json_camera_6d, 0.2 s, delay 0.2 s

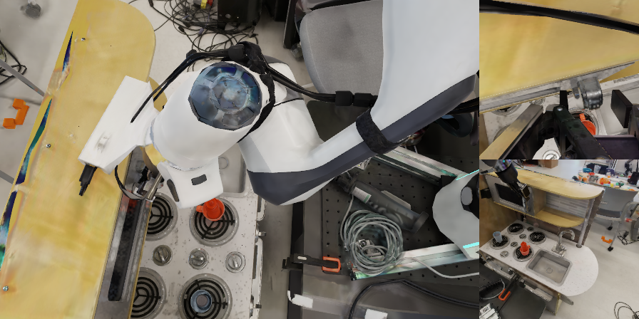R -159 17 633, -44 21 87, 32 -87 38, 50. Camera 952, 0 -39 -92
{"arm": {"position": [-0.159, 0.017, 0.633], "rotation": [-0.836, -0.448, -0.315, 0.324, -0.868, 0.376], "gripper": 0.050}}

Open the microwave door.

{"arm": {"position": [-0.155, 0.017, 0.634], "rotation": [-0.839, -0.445, -0.315, 0.322, -0.870, 0.372], "gripper": 0.050}}
